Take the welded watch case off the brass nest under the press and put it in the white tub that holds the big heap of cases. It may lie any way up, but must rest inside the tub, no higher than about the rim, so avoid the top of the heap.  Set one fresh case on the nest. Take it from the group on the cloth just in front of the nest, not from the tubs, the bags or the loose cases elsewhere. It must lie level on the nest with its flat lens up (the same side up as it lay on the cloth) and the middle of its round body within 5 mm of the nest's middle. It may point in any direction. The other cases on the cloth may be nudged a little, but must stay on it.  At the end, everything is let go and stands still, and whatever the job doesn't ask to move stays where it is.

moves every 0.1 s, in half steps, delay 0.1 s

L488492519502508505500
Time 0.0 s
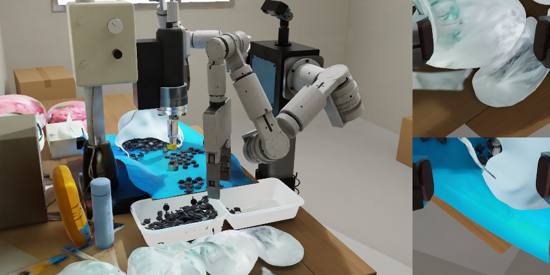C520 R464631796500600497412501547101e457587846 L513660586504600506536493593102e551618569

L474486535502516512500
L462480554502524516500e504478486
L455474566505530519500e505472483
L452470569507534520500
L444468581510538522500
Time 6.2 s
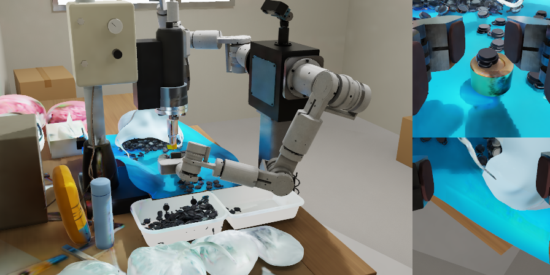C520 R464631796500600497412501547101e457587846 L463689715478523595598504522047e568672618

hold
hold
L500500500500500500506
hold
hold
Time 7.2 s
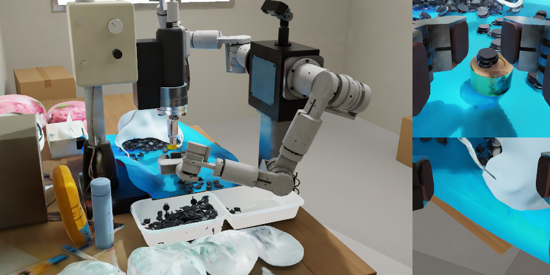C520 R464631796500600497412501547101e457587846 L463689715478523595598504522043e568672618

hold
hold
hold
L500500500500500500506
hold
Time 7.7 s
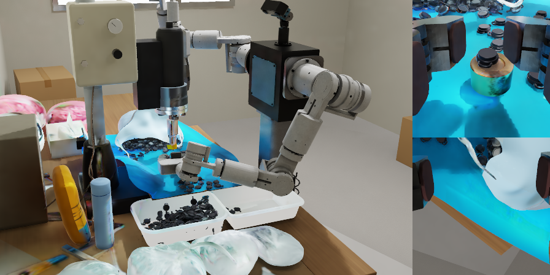C520 R464631796500600497412501547101e457587846 L463689715478523595598504522047e568672618

hold
hold
L500500500500500500507
hold
hold
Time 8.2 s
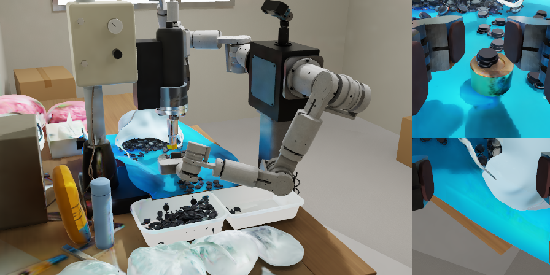C520 R464631796500600497412501547101e457587846 L463689715478523595598504522047e568672618

hold
L500500500500500500506
hold
hold
hold
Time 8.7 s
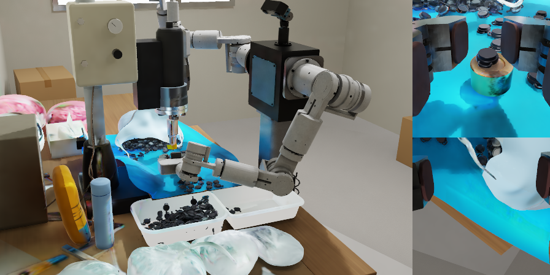C520 R464631796500600497412501547101e457587846 L463689715478523595598504522041e568672618

L500500500500500500506
hold
hold
hold
L500500500500500500506
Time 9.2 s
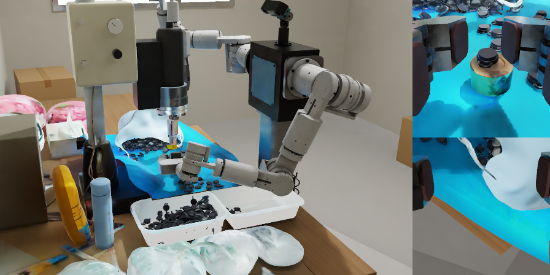C520 R464631796500600497412501547101e457587846 L463689715478523595598504522044e568672618

hold
hold
L500500500500500500505
hold
hold
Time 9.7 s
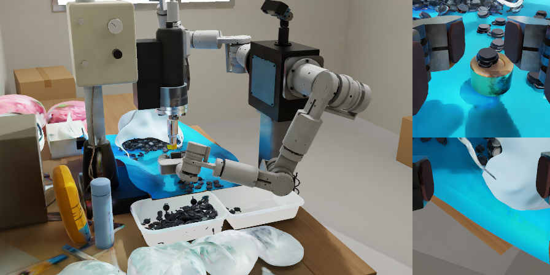C520 R464631796500600497412501547101e457587846 L463689715478523595598503522047e568672618

hold
hold
hold
hold
hold
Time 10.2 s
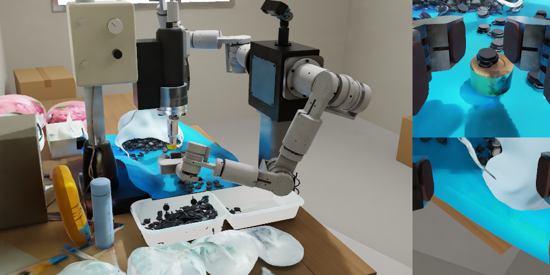C520 R464631796500600497412501547101e457587846 L463689715478523595598503522043e568672618

L500500500500500500506
hold
hold
hold
L500500500500500500506
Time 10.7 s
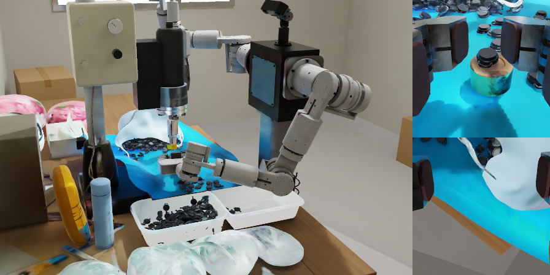C520 R464631796500600497412501547101e457587846 L463689715478523595598503522043e568672618

hold
hold
hold
L500500500500500500506
hold
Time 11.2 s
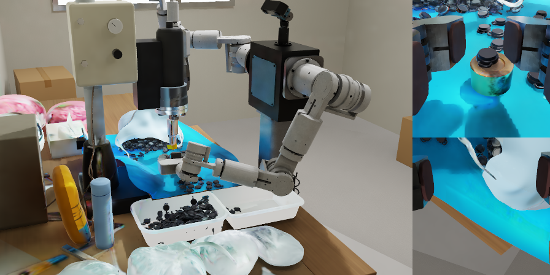C520 R464631796500600497412501547101e457587846 L463689715478523595598503522047e568672618

hold
hold
L500500500500500500507
hold
hold
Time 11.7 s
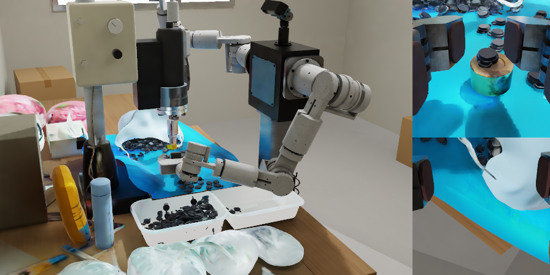C520 R464631796500600497412501547101e457587846 L463689715478523595598503522045e568672618

hold
L500500500500500500507
hold
hold
hold
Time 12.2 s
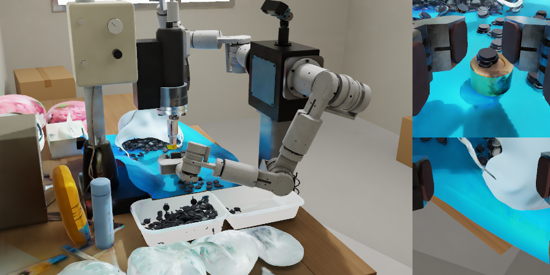C520 R464631796500600497412501547101e457587846 L463689715478523595598503522042e568672618

L500500500500500500506
hold
hold
hold
L500500500500500500507
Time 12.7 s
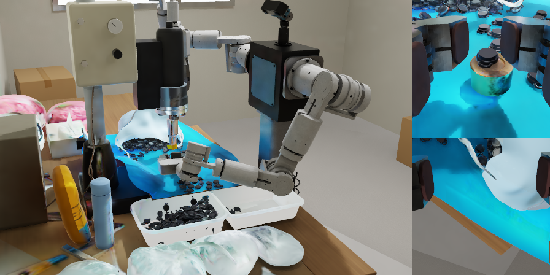C520 R464631796500600497412501547101e457587846 L463689715478523595598503522044e568672618

hold
hold
hold
L500500500500500500505
hold
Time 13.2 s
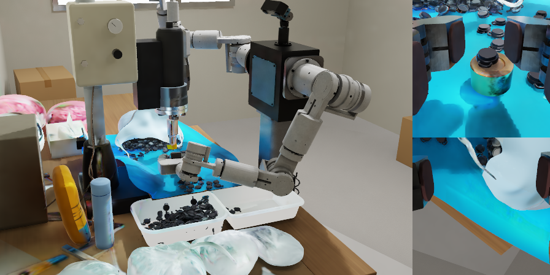C520 R464631796500600497412501547101e457587846 L463689715478523595598503522047e568672618

hold
L500498500500500500505
L500500500500500500505
hold
hold
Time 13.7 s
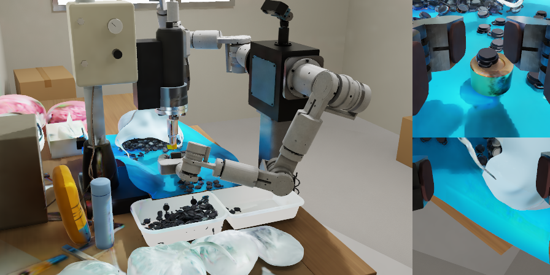C520 R464631796500600497412501547101e457587846 L463689715478523595598503522043e568672618

L500498500500500500506
hold
hold
hold
L500500500500500500505
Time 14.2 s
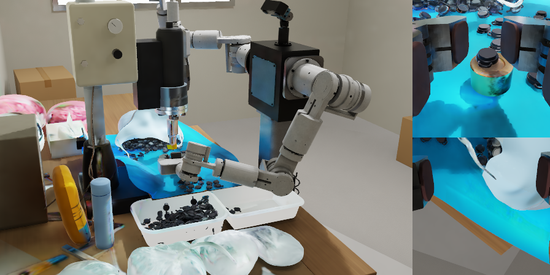C520 R464631796500600497412501547101e457587846 L463689715478523595598503522043e568672618

hold
hold
hold
L500500500500500500507
hold
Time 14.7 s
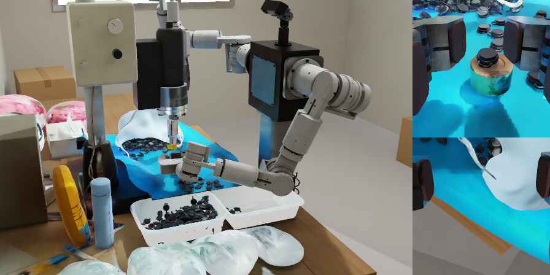C520 R464631796500600497412501547101e457587846 L463689715478523595598503522047e568672618

hold
hold
L500500500500500500507
hold
hold
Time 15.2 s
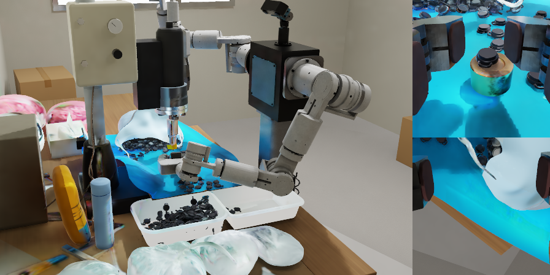C520 R464631796500600497412501547101e457587846 L463689715478523595598503522045e568672618

hold
L500500500500500500506
hold
hold
hold
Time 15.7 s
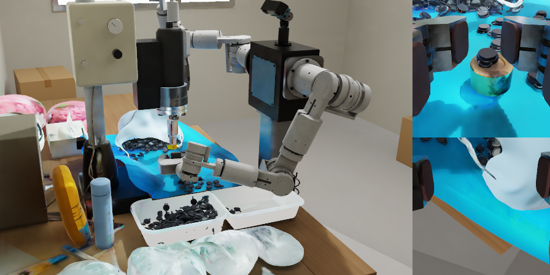C520 R464631796500600497412501547101e457587846 L463689715478523595598503522042e568672618

L500500500500500500505
hold
hold
L500500500500500500506
hold
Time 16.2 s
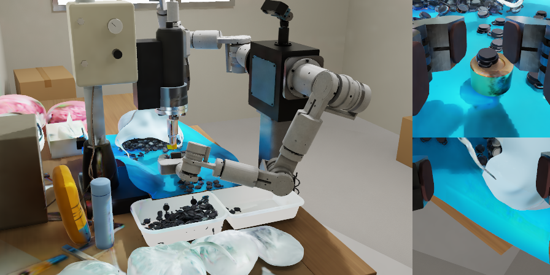C520 R464631796500600497412501547101e457587846 L463689715478523595598503522046e568672618

hold
hold
L500500500500500500505
hold
hold
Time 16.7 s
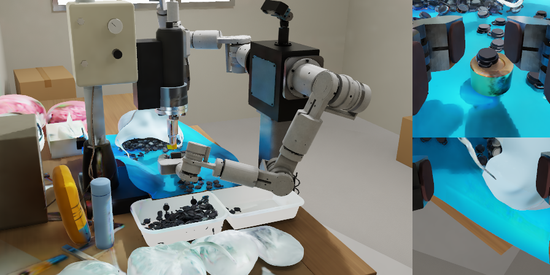C520 R464631796500600497412501547101e457587846 L463689715478523595598503522047e568672618

hold
hold
L500500500500500500506
hold
hold
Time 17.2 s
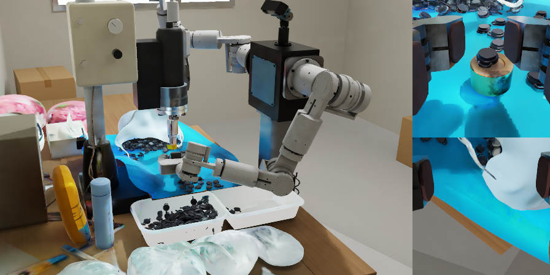C520 R464631796500600497412501547101e457587846 L463689715478523595598503522045e568672618

hold
L500500500500500500506
hold
hold
hold
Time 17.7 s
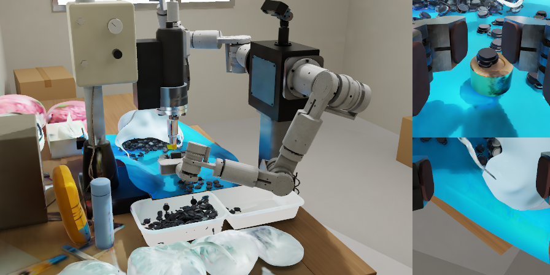C520 R464631796500600497412501547101e457587846 L463689715478523595598503522042e568672618

L500500500500500500506
hold
hold
L500500500500500500505
hold
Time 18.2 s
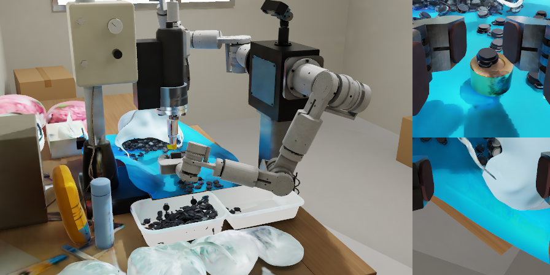C520 R464631796500600497412501547101e457587846 L463689715478523595598503522046e568672618

hold
hold
L500500500500500500506
hold
hold
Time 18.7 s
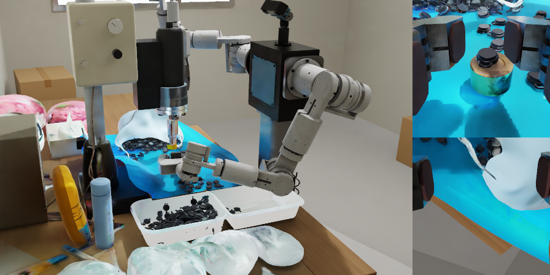C520 R464631796500600497412501547101e457587846 L463689715478523595598503522047e568672618

hold
L500500500500500500507
hold
hold
hold
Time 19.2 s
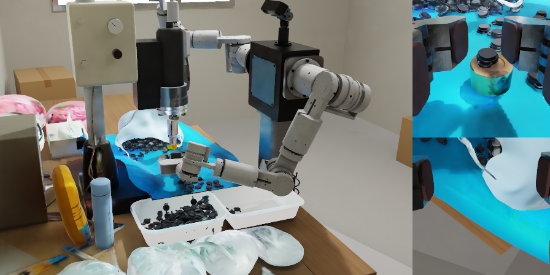C520 R464631796500600497412501547101e457587846 L463689715478523595598503522042e568672618

L498500499500500500507
hold
hold
hold
L500500500500500500505
